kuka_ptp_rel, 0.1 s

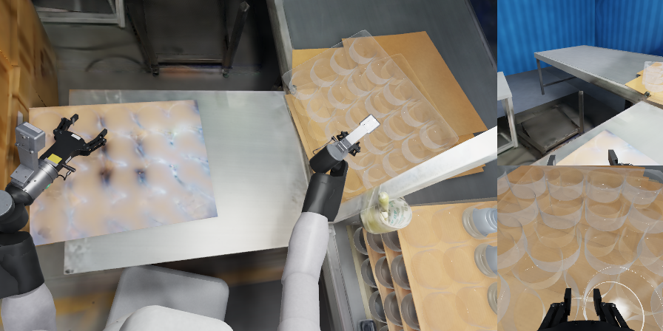R joints 53 10 -2 -40 26 28 -41, 717 -441 153, 64 -56 -53, -66 -75 1, 28. L joints 6 13 -31 -127 -6 47 -44, 467 324 287, 93 -26 -25, -27 -96 -1, 70. Camera 148 48 1087, 37 -15 -92, 18 -96 23

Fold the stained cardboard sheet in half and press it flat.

R: PTP_REL {A1 -0.70, A2 -0.16, A3 0.07, A4 -1.73, A5 0.08, A6 0.70, A7 -0.22}
R: GRIP(27.9)
